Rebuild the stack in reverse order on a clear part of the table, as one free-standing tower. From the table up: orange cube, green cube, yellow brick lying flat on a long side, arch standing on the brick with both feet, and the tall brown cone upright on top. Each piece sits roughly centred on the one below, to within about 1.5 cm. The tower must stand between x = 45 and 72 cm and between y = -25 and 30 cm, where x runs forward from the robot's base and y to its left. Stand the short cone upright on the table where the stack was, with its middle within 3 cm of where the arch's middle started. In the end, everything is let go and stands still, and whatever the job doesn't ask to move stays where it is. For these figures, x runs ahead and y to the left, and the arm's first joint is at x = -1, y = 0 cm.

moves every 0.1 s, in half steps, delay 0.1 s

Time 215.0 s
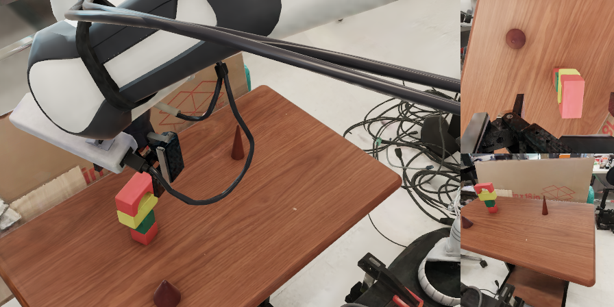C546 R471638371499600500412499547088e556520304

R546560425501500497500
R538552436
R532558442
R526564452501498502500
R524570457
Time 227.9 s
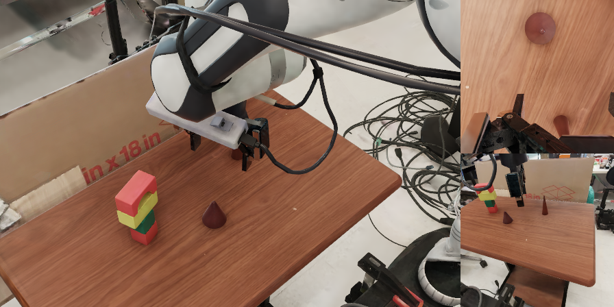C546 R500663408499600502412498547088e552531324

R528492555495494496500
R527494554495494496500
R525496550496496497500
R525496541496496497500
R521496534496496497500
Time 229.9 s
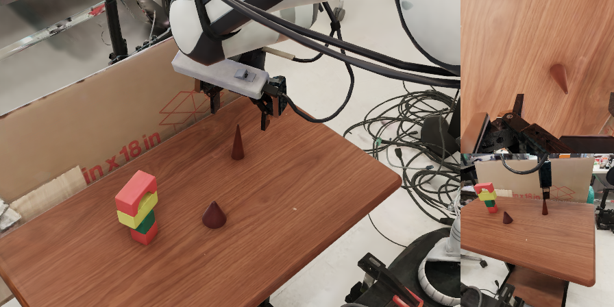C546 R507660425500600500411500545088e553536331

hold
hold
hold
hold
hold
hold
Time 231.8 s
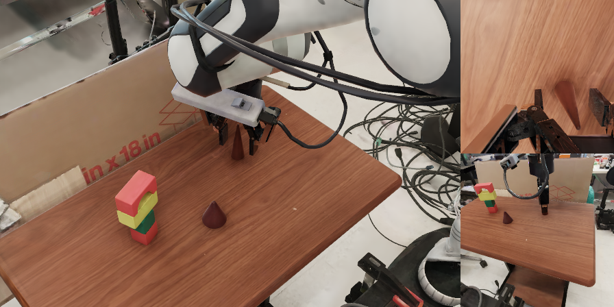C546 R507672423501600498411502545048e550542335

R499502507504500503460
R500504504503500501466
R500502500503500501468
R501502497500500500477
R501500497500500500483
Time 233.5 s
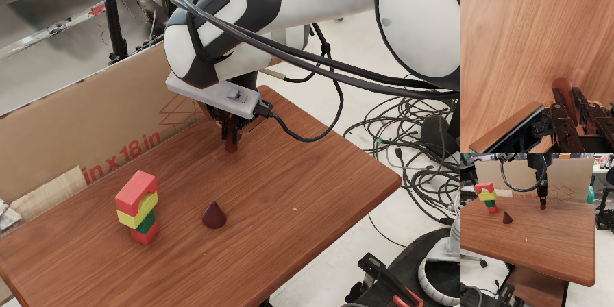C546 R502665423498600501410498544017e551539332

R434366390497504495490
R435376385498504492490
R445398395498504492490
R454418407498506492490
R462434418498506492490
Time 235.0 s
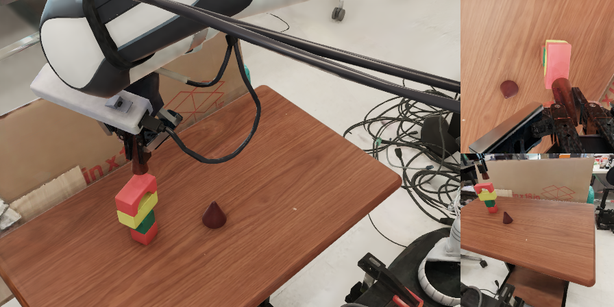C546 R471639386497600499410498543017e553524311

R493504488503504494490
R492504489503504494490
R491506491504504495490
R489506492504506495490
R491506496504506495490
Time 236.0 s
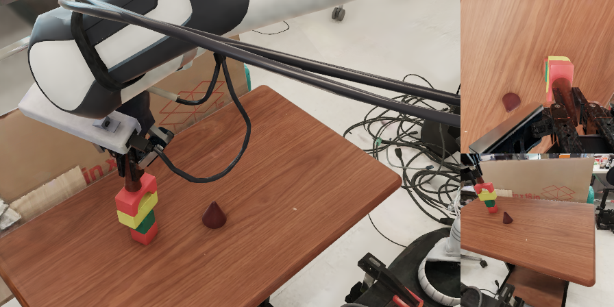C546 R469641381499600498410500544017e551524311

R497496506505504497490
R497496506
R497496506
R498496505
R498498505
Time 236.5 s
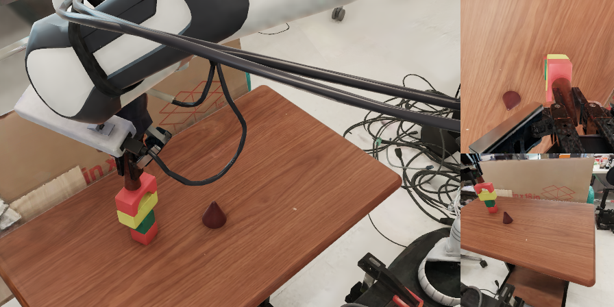C546 R469641381500600500411500545017e551524310

hold
hold
hold
hold
hold
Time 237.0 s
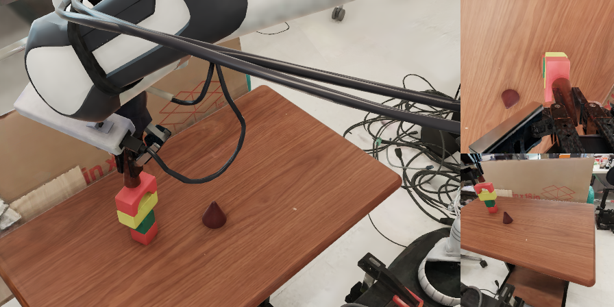C546 R469641382500600501411500546017e551524310

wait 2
R502506499
R504514500
R504516500
R503516501
R501512502
R501506502
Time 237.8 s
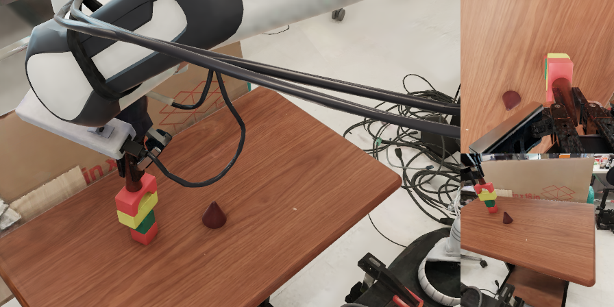C546 R469643382501600500411501546017e550525311

R499504503
R499504503
R499504503498500501518
R499504503498500501518
R501504502498500501518
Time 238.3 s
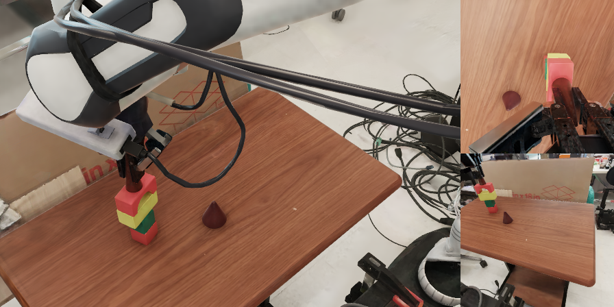C546 R469643382501600500411501546021e550525311

R499502503499500503510
hold
hold
hold
R500498496
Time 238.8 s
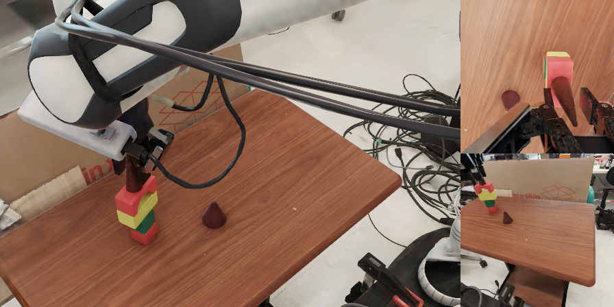C546 R469644383501600501411500546035e550525311

R500498496
R500498496
R500498496
R500474496500498500540
R501450497500498500540
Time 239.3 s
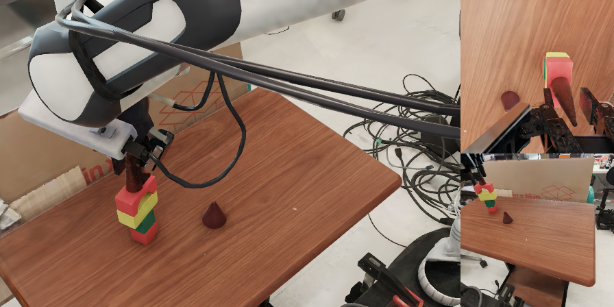C546 R469644382500600500411500546036e550525311

R503420496500498500540
R508400493499500498540
R522392481498500496531
R536392474497500495521
R547414465499500494512
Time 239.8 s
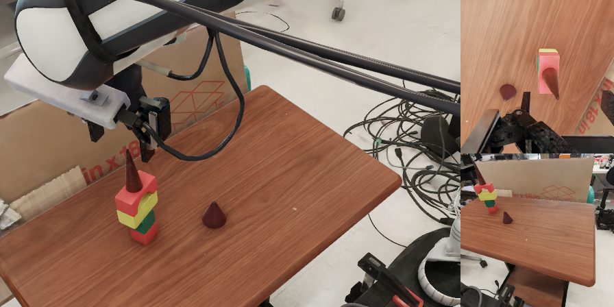C546 R468631383497600501411497546080e554522309

R556432460499500494500
R550462466501500493500
R542484473500500491500
R532496480500500491500
R526502486500500491500
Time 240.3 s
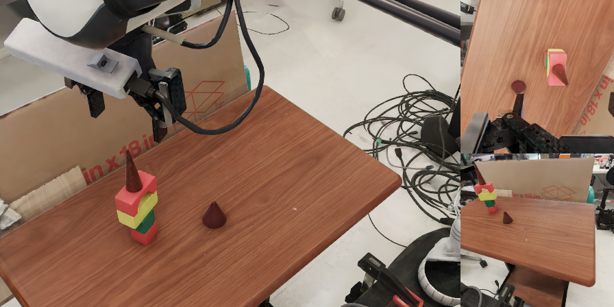C546 R472620379497600500411497545088e561517304

R524502489500500491500
R522500490502500492500
R519498492502500495500
R512496493
R506494494
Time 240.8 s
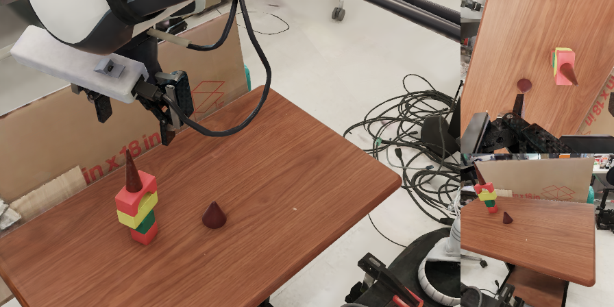C546 R474621378499600500410500544088e561517304

R503496496
hold
hold
hold
hold
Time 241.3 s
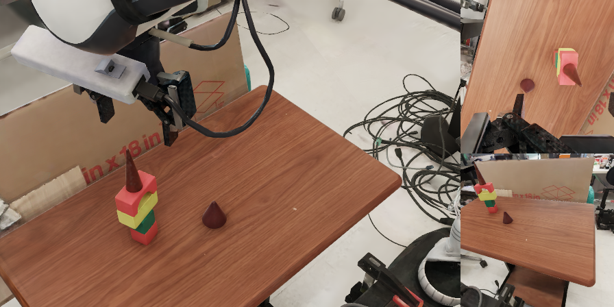C546 R475620377500600500411500545088e562517303

R497502504
R497502504
R497502504
R497502504
R496502502
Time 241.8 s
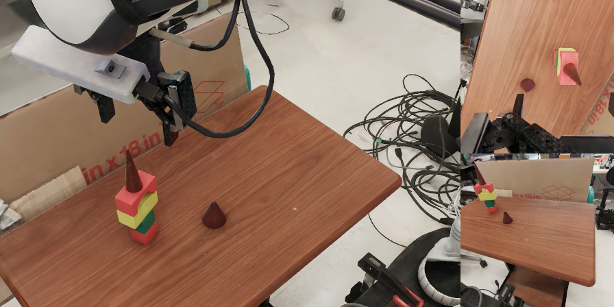C546 R475620377500600500411500545088e562517303

R496502502
R496502502
R496502502
R496502502
R497502504
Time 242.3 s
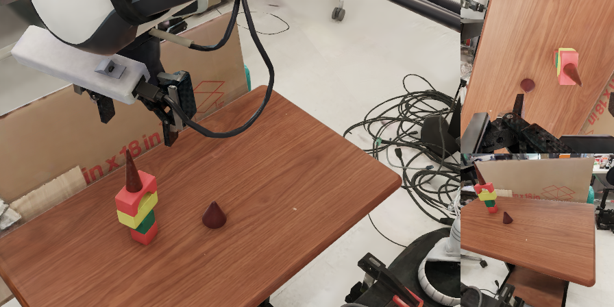C546 R475620377500600500411500545088e562517303

R497502504
hold
hold
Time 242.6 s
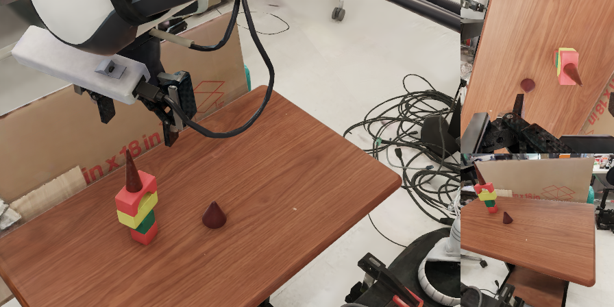C546 R475620377500600500411500545088e562517303

R496500502
R496498502
R496498502
done
